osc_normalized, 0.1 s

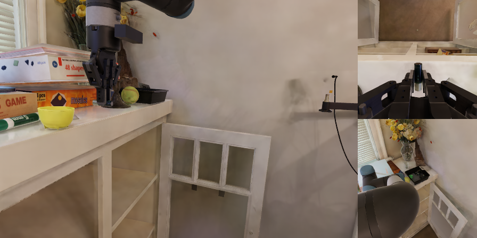R 629 -230 49, -1 0 -100, 25 97 -1, 13. Camera 458 325 103, -2 -98 -18, -100 1 6

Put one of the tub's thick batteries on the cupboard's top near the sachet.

[0.013, -0.004, -0.015, 0.000, 0.000, 0.000, 1.00]
